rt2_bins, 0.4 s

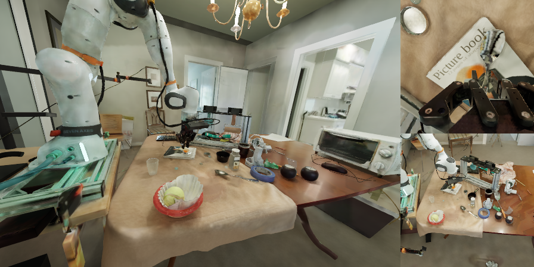R 459 31 56, -2 14 -99, -97 -23 -2, 30. Camera 188 -659 323, 46 86 -24, 89 -46 6

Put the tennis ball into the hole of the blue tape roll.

0 100 60 154 121 141 81 139
